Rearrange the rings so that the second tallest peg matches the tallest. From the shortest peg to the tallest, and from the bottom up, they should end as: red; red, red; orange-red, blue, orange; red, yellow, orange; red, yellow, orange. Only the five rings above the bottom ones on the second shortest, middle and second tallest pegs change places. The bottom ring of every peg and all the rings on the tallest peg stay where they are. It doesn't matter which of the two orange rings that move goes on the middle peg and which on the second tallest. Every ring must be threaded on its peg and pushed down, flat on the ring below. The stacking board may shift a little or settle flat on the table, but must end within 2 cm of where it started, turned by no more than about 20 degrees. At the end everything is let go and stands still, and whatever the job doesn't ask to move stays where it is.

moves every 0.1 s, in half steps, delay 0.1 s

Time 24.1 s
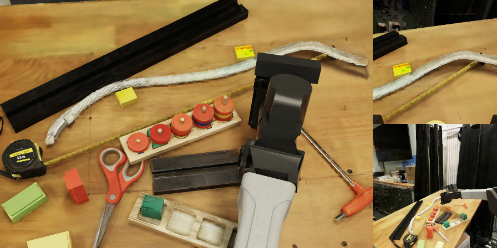C559 R537686374518541589598499480033

R497546486485500505490
R497548483485500505490
R498544484485500505490
R495540485485500505490
R495540485485500505490
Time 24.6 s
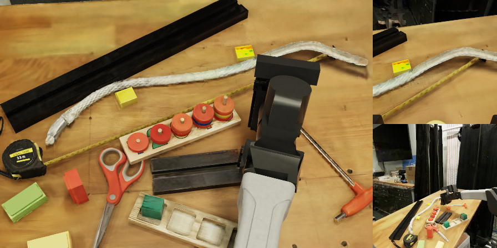C559 R537687374518542589598499480033

R495538485485500505490
R498534484487500505490
R498532487489500503490
R497526489489500503490
R498522490492500503490
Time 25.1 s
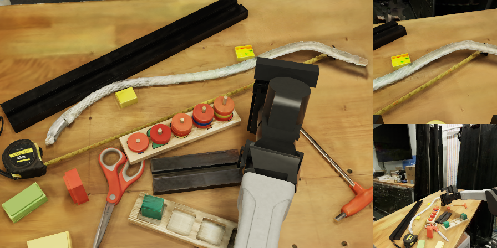C559 R537690373518546587598499480033

R498514493
hold
R500496500
R500496500
R500496500
R500496500
R501496501
R500496500
R500496500
R500496500
R500496500
R500496500501500499517
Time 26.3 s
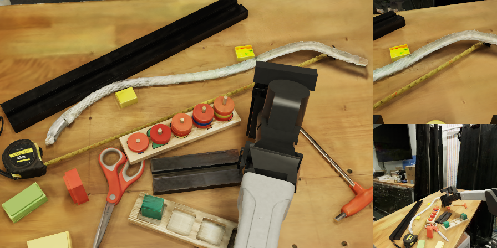C559 R536693372517549586598500481033

R501496501501500499517
R500496500500500500513
hold
hold
R501494501
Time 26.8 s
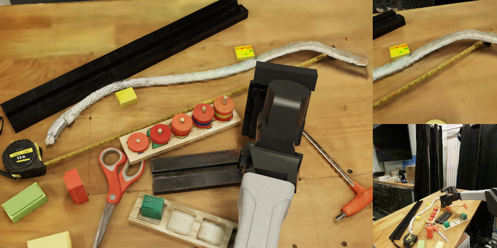C559 R536693372517549585598500481048

R501494501
R500450500510500498500
R500406497518500495500
R497368492524500492500
R495330487531500491500
R495342487528502491500
R486350483527502492500
R474370481523504497500
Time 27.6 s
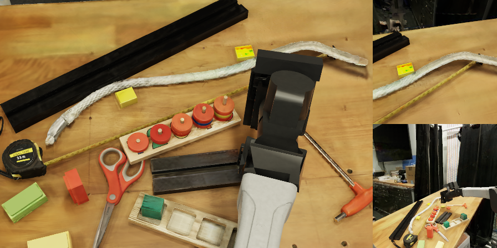C559 R536679371518542589598499481048

R456396477517508500500
R434412473513510504500
R412432468509514508500
R404450464505518513500
R424466463502518513500
